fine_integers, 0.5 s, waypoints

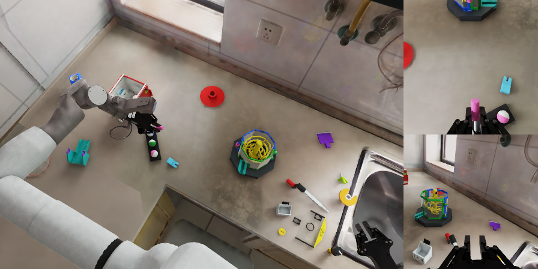R 381 -338 212, 70 70 -12, 71 -69 14, 14. L 395 368 130, 25 -60 -76, -95 -31 -6, 11. Camera 99 26 1024, 36 19 -91, 47 -88 0
38138,-33829,21181,-18617,-9342,-17457,1369,39547,36800,12962,21331,-15765,8363,1140

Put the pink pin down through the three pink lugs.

38119,-33838,21180,-18608,-9344,-17462,1366,47062,17147,16129,16580,-12131,12697,0
